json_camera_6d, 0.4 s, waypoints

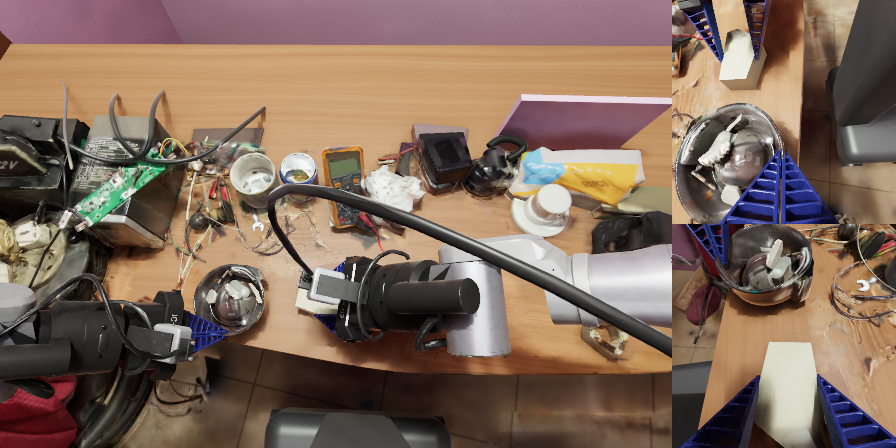R -23 122 666, -67 15 73, 14 -94 32, 56. L -179 172 635, 74 16 66, -9 99 -15, 4. Camera 703, -3 -32 -95
{"right": {"position": [-0.023, 0.122, 0.666], "rotation": [-0.729, -0.318, -0.606, 0.143, -0.937, 0.320], "gripper": 0.056}, "left": {"position": [-0.179, 0.172, 0.635], "rotation": [0.670, -0.050, -0.741, -0.087, 0.986, -0.146], "gripper": 0.004}}

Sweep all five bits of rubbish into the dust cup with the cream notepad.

{"right": {"position": [-0.023, 0.121, 0.666], "rotation": [-0.733, -0.313, -0.604, 0.137, -0.938, 0.320], "gripper": 0.046}, "left": {"position": [-0.175, 0.164, 0.638], "rotation": [0.674, -0.057, -0.737, -0.069, 0.988, -0.139], "gripper": 0.000}}
